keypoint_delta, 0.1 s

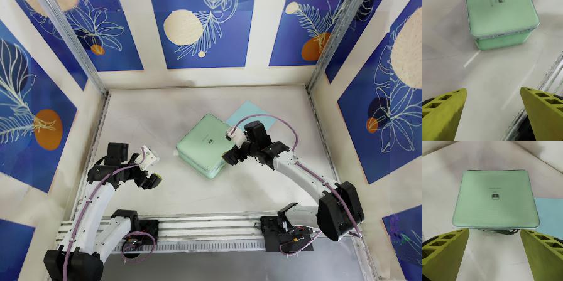R 65 819 442, -56 71 44, 62 0 79, 80. L -251 825 347, 42 82 39, 67 0 -74, 84. Camera 971, -2 86 50, 100 2 0

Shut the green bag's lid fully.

done
